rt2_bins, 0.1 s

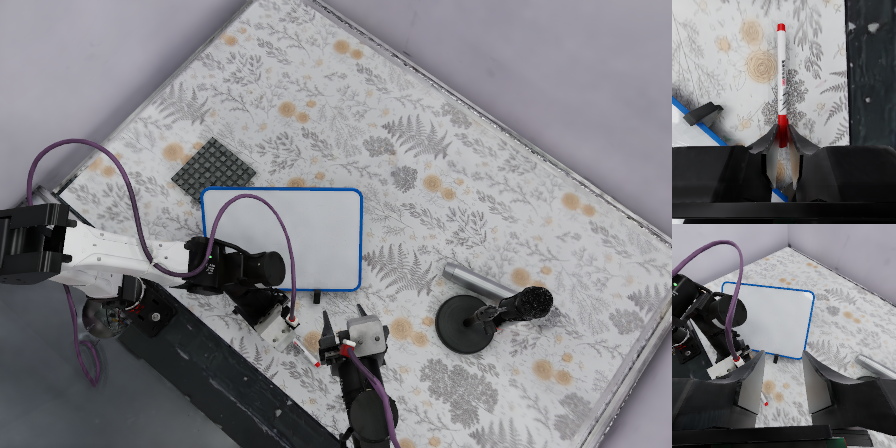R 209 -71 254, 61 77 -19, 78 -63 -4, 43. L 142 36 27, -7 -66 -75, -99 10 0, 13. Camera 112 -133 1086, 23 18 -96, 63 -78 0

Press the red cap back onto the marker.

0 128 128 128 128 128 128 134 129 128 128 128 128 128 255
